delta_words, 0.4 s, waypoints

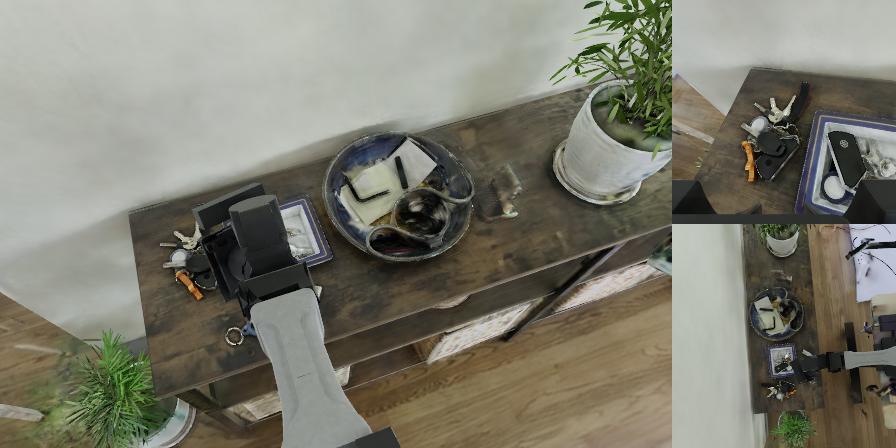R -159 670 295, -55 65 52, 79 19 59, 38. Camera 757, 0 87 50, 100 0 0

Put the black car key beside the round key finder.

R left 8 down 4 away 27 tipaway 5 ccw 29 tipright 6 close 1
